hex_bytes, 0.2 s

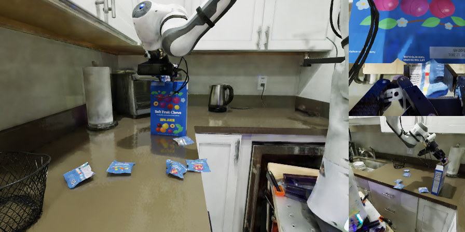R -36 31 877, 19 64 75, -97 1 23, 52. Camera 289, 0 23 97, 100 -1 0

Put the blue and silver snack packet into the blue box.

8008008007F88077FDD99
